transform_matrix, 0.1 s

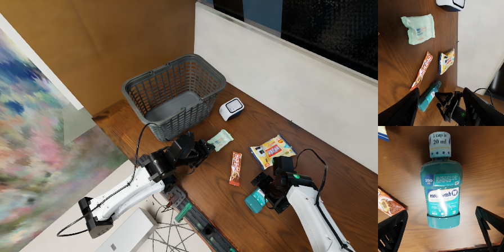R 266 -88 78, 7 -1 -100, -17 -98 0, 97. L 208 188 179, 81 -29 -51, 48 -16 86, 59. Camera -44 64 819, 38 36 -85, 69 -72 0
right matrix: 0.982 -0.175 0.070 0.266 -0.174 -0.985 -0.008 -0.088 0.071 -0.004 -0.997 0.078; gripper: 0.097
left matrix: 0.332 0.482 0.811 0.208 0.943 -0.161 -0.290 0.188 -0.009 0.861 -0.508 0.179; gripper: 0.059

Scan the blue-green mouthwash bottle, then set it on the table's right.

right matrix: 0.983 -0.175 0.046 0.262 -0.175 -0.984 -0.017 -0.090 0.049 0.008 -0.999 0.071
left matrix: 0.332 0.483 0.810 0.208 0.943 -0.162 -0.290 0.188 -0.009 0.861 -0.509 0.178; gripper: 0.058
